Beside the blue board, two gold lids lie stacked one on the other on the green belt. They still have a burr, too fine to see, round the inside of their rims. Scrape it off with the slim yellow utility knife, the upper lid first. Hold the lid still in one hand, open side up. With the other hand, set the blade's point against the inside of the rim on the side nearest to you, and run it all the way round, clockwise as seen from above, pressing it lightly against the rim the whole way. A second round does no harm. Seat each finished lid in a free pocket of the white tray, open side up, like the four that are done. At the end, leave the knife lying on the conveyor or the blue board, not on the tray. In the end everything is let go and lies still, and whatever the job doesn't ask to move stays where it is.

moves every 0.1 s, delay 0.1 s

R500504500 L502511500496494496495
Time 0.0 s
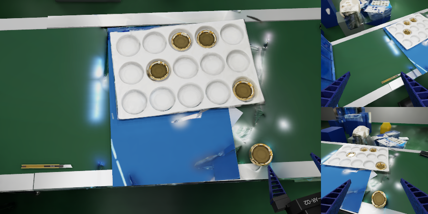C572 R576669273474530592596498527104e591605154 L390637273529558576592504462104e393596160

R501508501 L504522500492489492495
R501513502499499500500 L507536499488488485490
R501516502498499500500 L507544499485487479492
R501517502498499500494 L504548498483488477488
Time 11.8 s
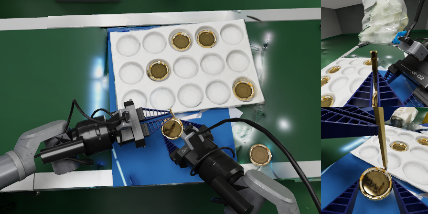C572 R509706301441543568575500566065e596646212 L510681303596500529529508405010e402640246

L508499498498500496491
L509499495497500496491
L508500494496500497491
L506499492495500498491
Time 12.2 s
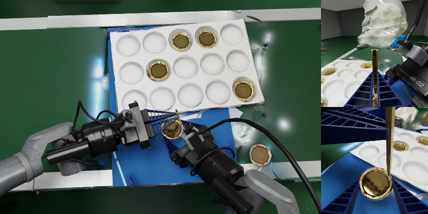C572 R509707300440543568575500566065e596646212 L513681302596496529529504404010e405642245

L505499490495500498491
L502500489495500499491
L501500488495500500491
L498499489495500501491
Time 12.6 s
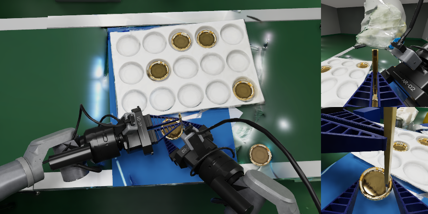C572 R509706300440543568575500566065e596646212 L514681299596497529529497404010e404643244

L496499489495501501491
L494499491495501502491
L493499492496500503491
L493498494497500503491
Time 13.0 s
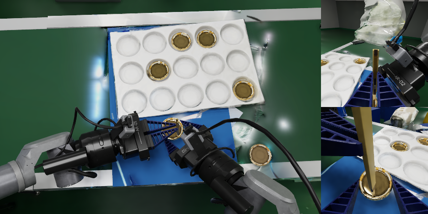C572 R509707300440543568575500566065e596646212 L512681295596502529529491405010e399640243

L492499495497501504491
L496499497
L500499498
L501500498
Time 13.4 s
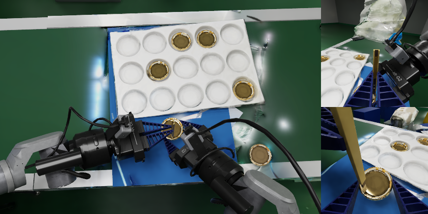C572 R509706300440543568575500566065e596646212 L509681294596507528529490405010e396636243

L501500498
L501500498
L501500498
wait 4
L496500499500500502491
L493501499500500504491
L491501501501500505491
L490500503501500505491
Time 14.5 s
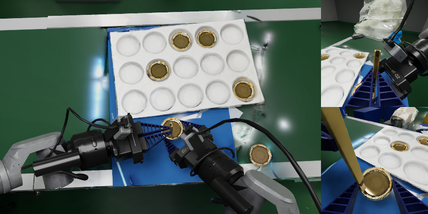C572 R509706300440543568575500566065e596646212 L508681293595510528529490405010e394634243

L490500505502500504490
L490499506503500504490
L491499508504500504490
L491500510505500504490
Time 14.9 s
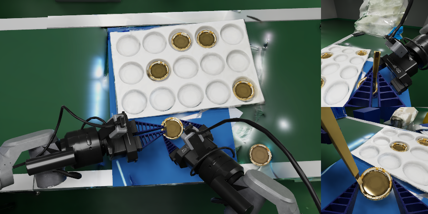C572 R509706301440543568575500566065e596646212 L505681293595515528529493404010e392631243

L493500512505500503491
L493500514506499502491
L496499515506500501491
L499499515506500500491
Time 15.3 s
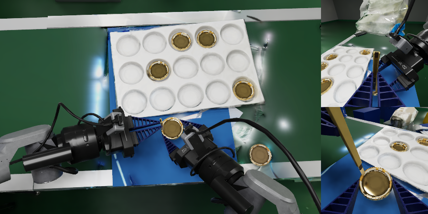C572 R509706301440543568575500566065e596646212 L502681296595516528529501404010e391629244

L502498515506499499491
L503499514505499498491
L504499513505500498491
L506499512505499498491
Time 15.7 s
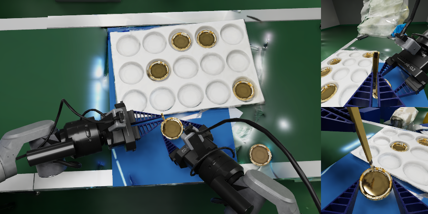C572 R509706300440543568575500566065e596646212 L503681301595513529528507404010e394632245

L507498511504499496491
L507499508503500496491
L506500507502499496491
L507499506502499495491
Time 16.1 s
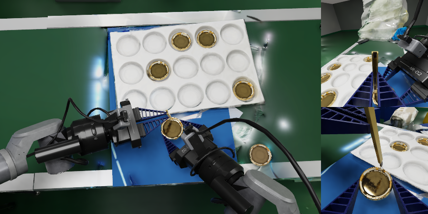C572 R509706300440543568575500566065e596646212 L507681303596506529528509404010e399637246

L507499505501499495491
L507499505500499496491
L506498503499499496491
L507498501498499496491
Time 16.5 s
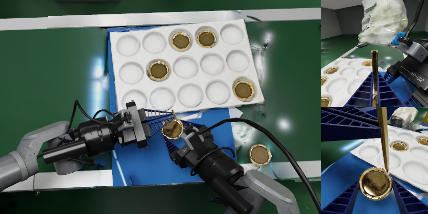C572 R509707301441543568575500566065e596646212 L511681303596500529529508404010e403640246

L507498499497500496491
L506498498497500497491
L505499495496499498491
L504499493496499498491
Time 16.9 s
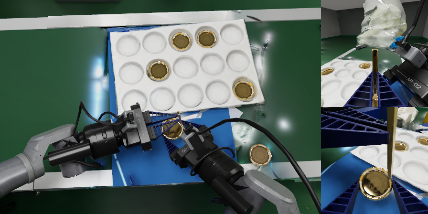C572 R509707300440543568575500566065e596646212 L514681301596496529529502404010e405642246

L501498492496500499491
L499498492495500500491
L497499492496500501491
L496500491496500502491
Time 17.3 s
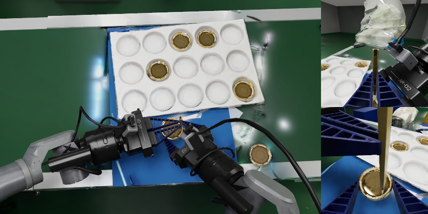C572 R509707300440543568575500566065e596646212 L514681297596498529529494404010e403642244

L493499493496500503491
L491498495497500503491
L491499496497500503491
L491499497498500504491
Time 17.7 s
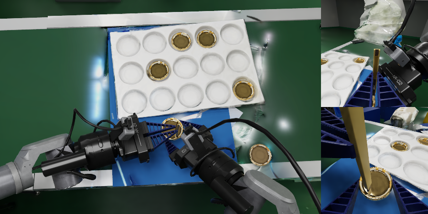C572 R509707300440543568575500566065e596646212 L512681294596503529529490405010e398639243

L492499504499501504491
L492500511499500503490
L494490514500500503490
L496480514
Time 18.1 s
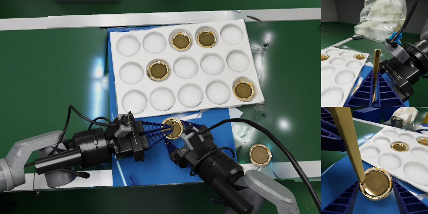C572 R509706300440543568575500566065e596646212 L509681294596508528529489405010e396635244

L500483510
L500494505
L499498504
L499498504
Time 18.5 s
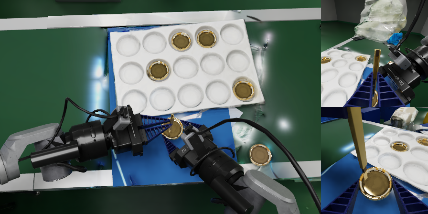C572 R509706300440543568575500566065e596646212 L508676297596509527528489405010e394631246

L499498504
L499498504
L499498504
L499499502
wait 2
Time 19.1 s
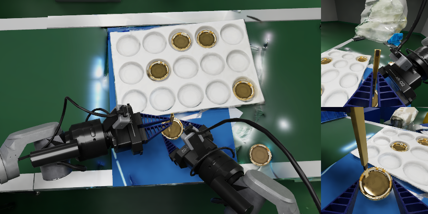C572 R509706300440543568575500566065e596646213 L508676297596509528529489405010e394631246

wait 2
R512500510 L486498508503499500490
R523500519500501500490 L473496515505499500490
R537499531500505500490 L466500518505499501490
R544499537499507500490 L466502518505500500490
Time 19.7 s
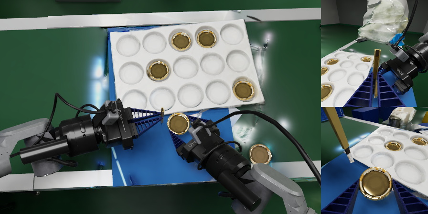C572 R516707306441543569576500565065e599644216 L501674302595508529530494405010e392629246

R548500541499509499490 L472504514504500500490
R547501541499510499490 L479504511503500501490
R544505537499511499490 L490502505
R542508534499512498490 L497501502
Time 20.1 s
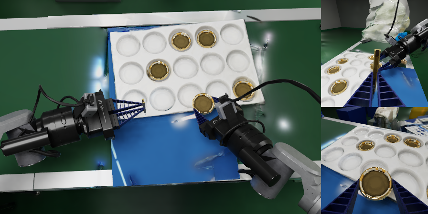C572 R535708322452545575584501554065e601640222 L491675307595506530530499405010e391627246

R529513525499510499490
R521516519499508500490 L501500498
R510515509500504500490 L501501498
R504510504
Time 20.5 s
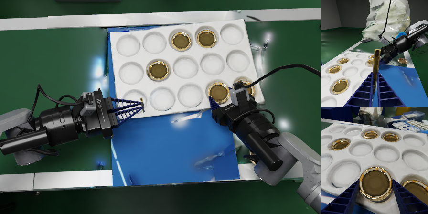C572 R547713331462547580590500543065e599642224 L490675308595506530530499405010e391626246

R500505501500501501514
R501501501500501501511
R499500500500500500509
hold
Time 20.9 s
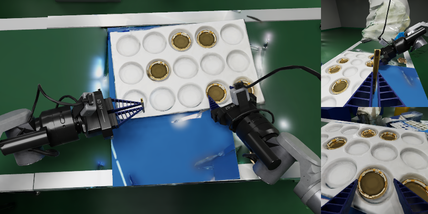C572 R548715332463547581591500541075e597644224 L490675307595506530530499404010e391626246

hold
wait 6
R504492492501498501500
R509483484503496502500
R521482470505494503500
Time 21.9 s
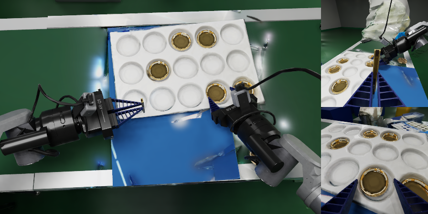C572 R548714331462546580590500543075e598643223 L490675307595506529530499404010e391626246

R527483459506491505500
R533490452505493503500
R534494451504495502500
R533498449502497501500
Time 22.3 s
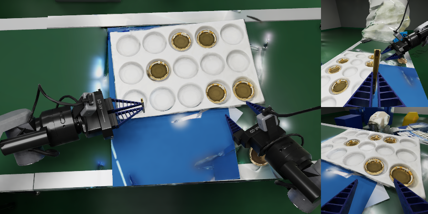C572 R557706315451537579585500553075e606636209 L490675307595506529530499404010e391626246

R535501450500498499500
R533505449498500499505
R533507449497501498505
R529511455496502497500
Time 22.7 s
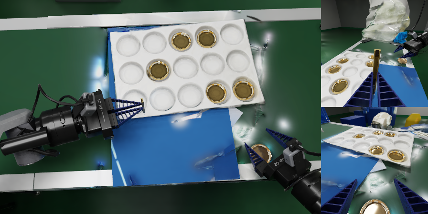C572 R571706291447536577583501556079e609628193 L490675307595506529530499404010e391626246

R525513463496502496500
R514515478497501498500
R506518490497501499500
R502510498
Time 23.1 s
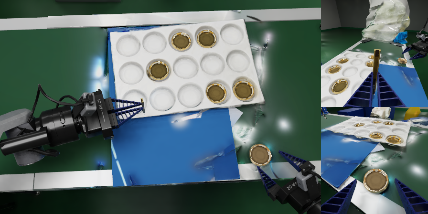C572 R579712279450541576584500555080e608625187 L490675307595506529530499404010e391626246

R502503500
hold
hold
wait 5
R497507505
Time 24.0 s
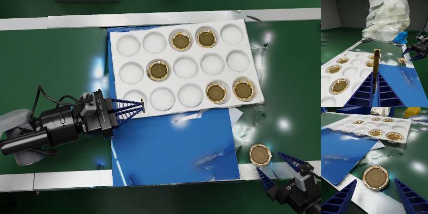C572 R579714278451542576584501554080e608626187 L490675307595506529530499404010e391626246

R493514511
R491514512
R493512511
R495509507
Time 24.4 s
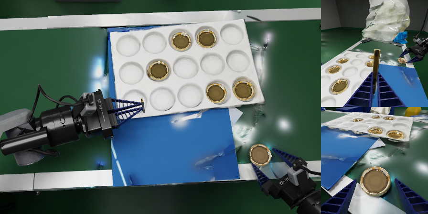C572 R577719282451542576584500554080e606630190 L490675307595506529530499404010e391626246

R497505503
R498502501500500500460
R498501500500500500460
R498500500500500500460
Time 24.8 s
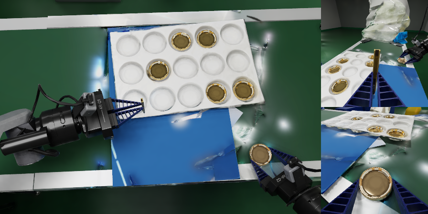C572 R576720284451542576584500554067e606632192 L490675307595506529530499404010e391626246

R499500500500500500460
R499500499500500500460
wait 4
R496491501
R493481502500499500490
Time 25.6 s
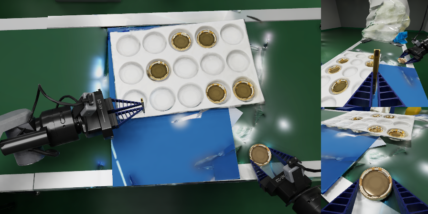C572 R576720284451543576584500554067e606632191 L490675307595506529530499404010e391626246

R477475507501497500490
R462476510501497500490
R450481512500496501490
R446488513500495501490
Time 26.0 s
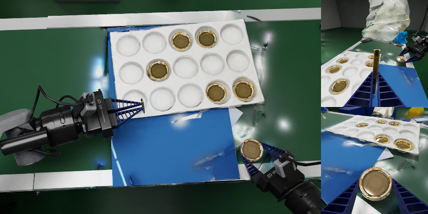C572 R565712286449543574582500557067e608629191 L490675307595506529530499404010e391626246

R443491514501495501490
R443493514501496501490
R444494514500496501490
R444495514500496501490
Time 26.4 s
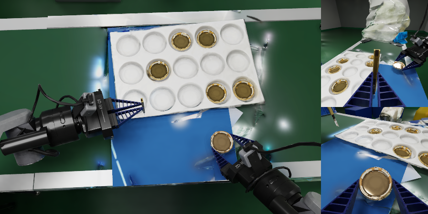C572 R542709292445543571579500561067e606634196 L490675307595506529530499404010e391626246

R443495514501496501490
R443495514501497501490
R452494512
R460494509500498501490
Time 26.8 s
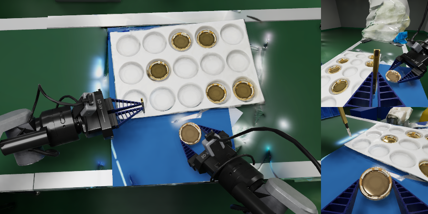C572 R520708298442543569577500564067e600643206 L490675307595506529530499404010e391626246

R472495507
R480495505
R490497502
R496498501
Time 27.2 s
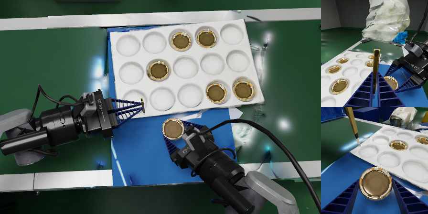C572 R509707300441543568576500565067e595647211 L490675307595506529530499404010e391626246

hold
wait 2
L512499493499500499491
L525498487
L538495479496500498491
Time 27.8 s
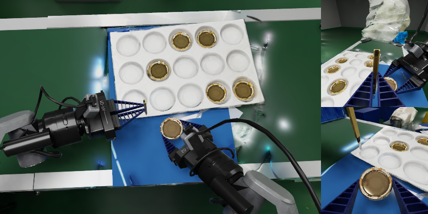C572 R509706300441542568576500565067e595647211 L493676305595507530530499405010e391628246

L543495477494500498491
L536503479495501498491
L525512486496501498491
L512516494497500499491
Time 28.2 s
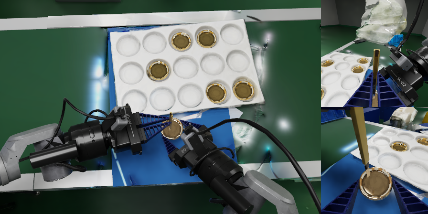C572 R509706300441542568576500565067e595647211 L509676297596506528529492405010e395633245

L503515498
L500509497
L502504493
L503501491
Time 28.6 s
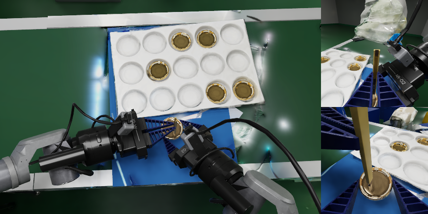C572 R509706300441542568576500565067e595647211 L511681295596506528529490405010e398637245

L503499491
L498498494499500502491
L494498496499501504491
L492499498500501504490
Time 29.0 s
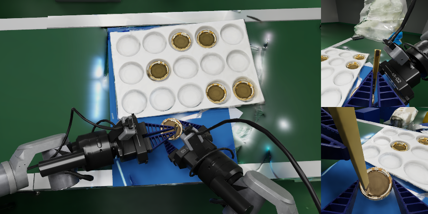C572 R509706300440543568576501566067e595647211 L511681293595509529529490405010e396636243

L492500500501500504490
L491500502502500505490
L491500504503500505490
L492500505503500504490
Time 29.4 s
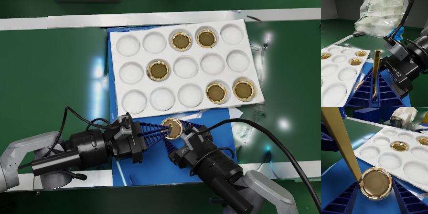C572 R509706300441542568576501565067e595647211 L507681293595514529530494405010e393633244

L492500506504501503490
L492500509504501502490
L493500511505500502490
L495500512505500501491
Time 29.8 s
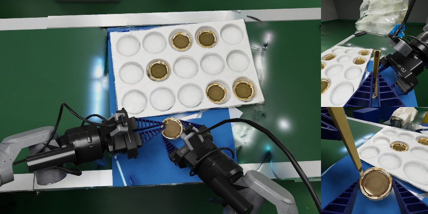C572 R509706300441542568576500565067e595647211 L504681296595516528529499404010e392630245

L497500513505500500491
L500500513505500499491
L503499512505500498491
L505499511504500498491
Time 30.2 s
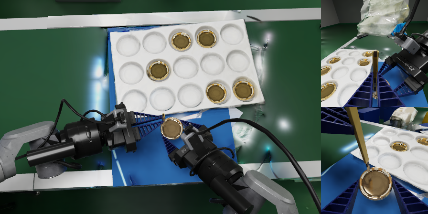C572 R509706300441542568576500565067e595647211 L503681300595514529528506404010e394631246

L505499509504499497491
L506499507504500496491
L506501505502500496491
L507500505501500496491
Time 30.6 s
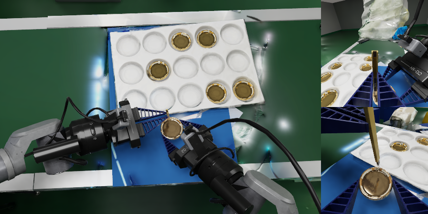C572 R509706300441542568576500565067e595647211 L506681303595508529528510405010e398635247

L507500504501499495491
L507500502500499495491
L507500500499500495491
L508499499498500496491
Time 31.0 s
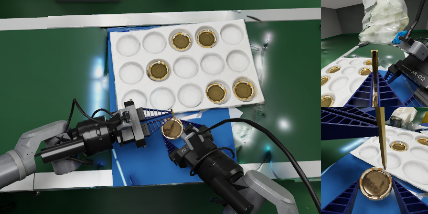C572 R509706301441543568576500565067e595647211 L510681303596500529529508405010e402639246

L508500498497500496491
L508500496497500496491
L507501494496500497491
L505500492495500498491
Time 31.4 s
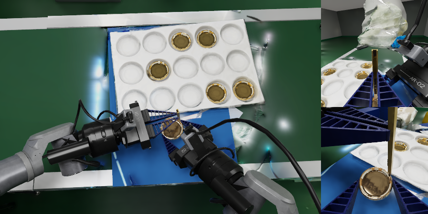C572 R509706300441543568576500565067e595647211 L513681302596496529529503404010e405642246

L505499490495500499491
L502500489495500499491
L500500488495500500491
L497500489495500501491
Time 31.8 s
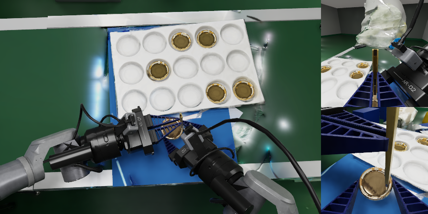C572 R509706300441543568576500565067e595647211 L515681298596497529529496404010e404642245

L495499490495501501491
L494500491495501502491
L493500492496501503491
L492499494497500504491
